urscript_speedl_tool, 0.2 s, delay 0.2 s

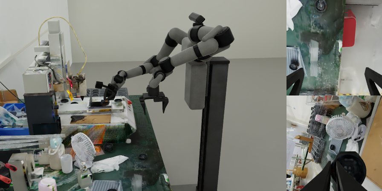R -223 670 1765, -32 26 -91, -31 88 36, 8. L 54 618 1459, 4 100 -1, 99 -4 13, 89. Camera 931, 0 34 94, 100 0 0

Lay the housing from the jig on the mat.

speedl(in_tool([-0.103, -0.059, 0.072, -0.14, -0.29, -0.52]), a=5) # right
rq_move(255) # right
speedl(in_tool([0.000, 0.000, 0.000, 0.00, 0.00, 0.00]), a=5) # left
rq_move(2) # left
